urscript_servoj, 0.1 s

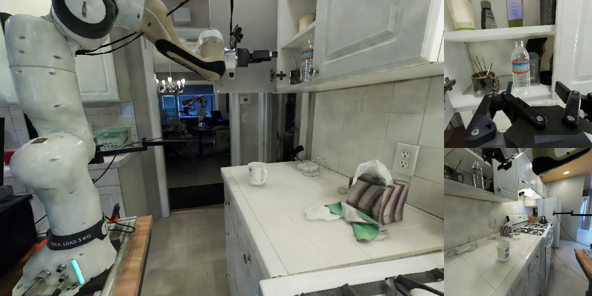R joints 9 1 17 -99 -105 141 -68, 714 239 587, 98 -20 1, -20 -98 -8, 82. Camera 286 -521 382, 23 95 -22, 97 -24 -4
servoj([0.1640, 0.0154, 0.2988, -1.7231, -1.8253, 2.4553, -1.1848])
rq_move(20)

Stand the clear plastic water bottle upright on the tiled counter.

servoj([0.1234, 0.1995, 0.2671, -1.4911, -1.8385, 2.6154, -1.3060])
